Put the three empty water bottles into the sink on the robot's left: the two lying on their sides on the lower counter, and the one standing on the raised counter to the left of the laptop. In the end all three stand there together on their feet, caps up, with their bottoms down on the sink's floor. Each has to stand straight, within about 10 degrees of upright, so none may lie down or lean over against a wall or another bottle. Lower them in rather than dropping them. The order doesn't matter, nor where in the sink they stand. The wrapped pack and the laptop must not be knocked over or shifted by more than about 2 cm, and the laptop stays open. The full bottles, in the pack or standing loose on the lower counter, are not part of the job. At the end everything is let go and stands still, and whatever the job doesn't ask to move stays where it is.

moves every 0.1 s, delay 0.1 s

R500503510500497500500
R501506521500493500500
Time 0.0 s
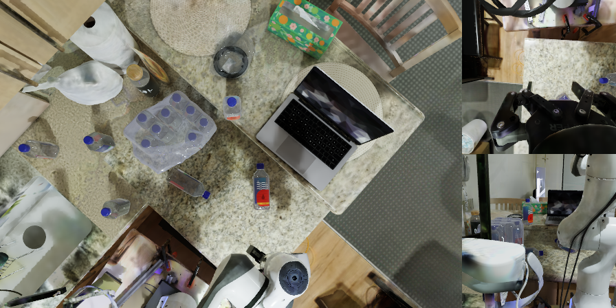C587 R527761172492598481421506561088e449662106

R502509533501489500500
R504511542501487501500
R505513546501486501500
R506514548501485502500
R506515549502485502500
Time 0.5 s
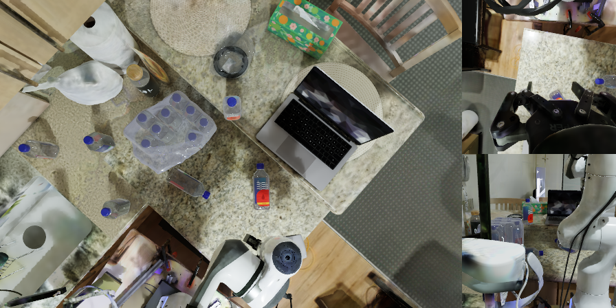C587 R526765185495598480413506548088e453663112

R506514549502485502500
R506514549502486502500
R505513549502486502500
R505513549502486502500
R505513549502486503500
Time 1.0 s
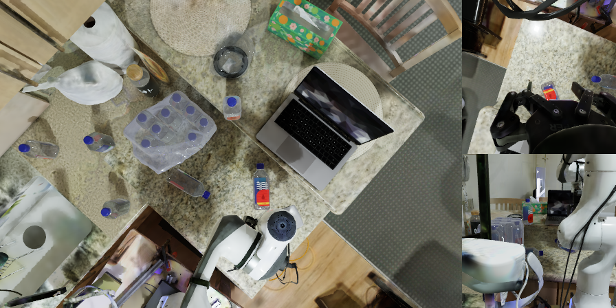C587 R527770199498598480406505533088e459665122

R505513550502486503500
R505513550502486503500
R505514550502486502500
R505515550502486502500
R505518549502486502500
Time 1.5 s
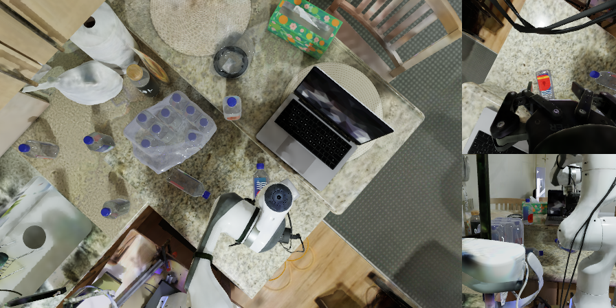C587 R527775217499598481401502514088e466670135

R506520548502486502500
R506515535501490501500
R506517529501492501500
R507517524501493501500
R506518522501493500500
